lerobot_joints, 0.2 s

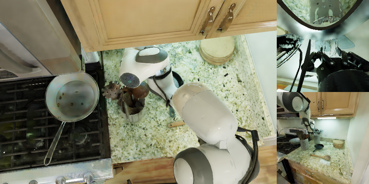R joints -30 40 43 -95 -121 151 111, 828 82 251, 87 -14 -47, 19 98 6, 63. Camera 263 112 1104, 31 -1 -95, -5 -100 -1
{"j1.pos": -29.7, "j2.pos": 39.6, "j3.pos": 43.2, "j4.pos": -95.1, "j5.pos": -121.1, "j6.pos": 151.3, "j7.pos": 111.5, "grip.pos": 71}

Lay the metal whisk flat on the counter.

{"j1.pos": -29.5, "j2.pos": 39.9, "j3.pos": 43.1, "j4.pos": -94.5, "j5.pos": -120.5, "j6.pos": 151.6, "j7.pos": 109.9, "grip.pos": 25}
